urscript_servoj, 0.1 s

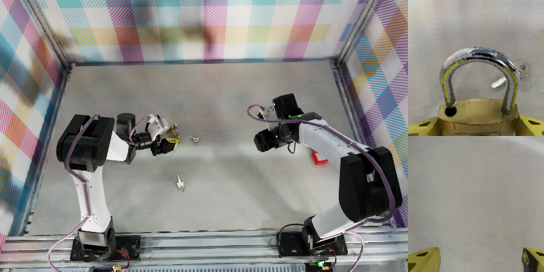R joints 15 88 54 -34 -5 -7, 324 -206 77, 34 18 -92, 40 -92 -3, 55. L joints -8 119 41 44 53 27, 380 118 28, 38 -86 -34, -91 -41 2, 47. Camera -174 22 948, 51 -1 -86, -2 -100 0
servoj([0.2563, 1.5338, 0.9389, -0.5861, -0.0921, -0.1238]) # right
rq_move(103) # right
servoj([-0.1379, 2.0703, 0.7113, 0.7757, 0.9300, 0.4762]) # left
rq_move(125) # left

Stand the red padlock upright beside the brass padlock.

servoj([0.1432, 1.5567, 0.9938, -0.7623, -0.1094, -0.2191]) # right
servoj([-0.1520, 2.0840, 0.7362, 0.8067, 0.9077, 0.4639]) # left
rq_move(249) # left
